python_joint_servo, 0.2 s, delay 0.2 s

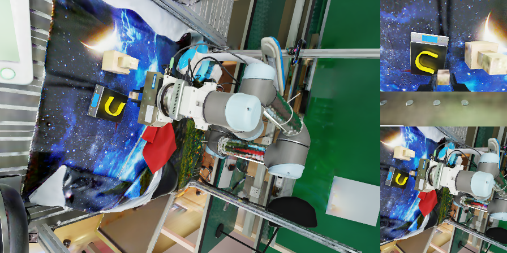R joints -15 -67 75 -98 -90 -12, 655 -55 127, 0 0 -100, -5 -100 0, 19. Camera 1069 -52 650, -81 10 -58, -59 -17 79
arm.servo_j([-0.259, -1.174, 1.307, -1.717, -1.574, -0.202])
arm.gripper.move(0.019)

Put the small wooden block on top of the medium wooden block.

arm.servo_j([-0.387, -1.100, 1.105, -1.585, -1.576, -0.379])
arm.gripper.move(0.000)
